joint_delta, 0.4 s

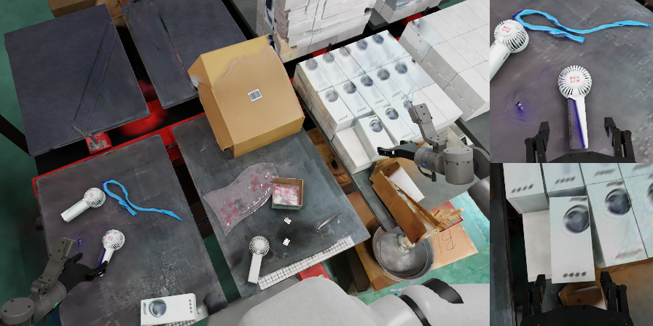R joints 98 114 -107 -109 89 43 -6, 369 -547 155, 64 -10 -77, -14 -99 0, 71. L joints 0 63 -3 -91 -24 37 -57, 448 395 79, 48 -43 -76, -66 -75 0, 72. Camera 121 66 1043, 39 -18 -90, -42 -91 0

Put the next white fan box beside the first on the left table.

R502468477526508477492501
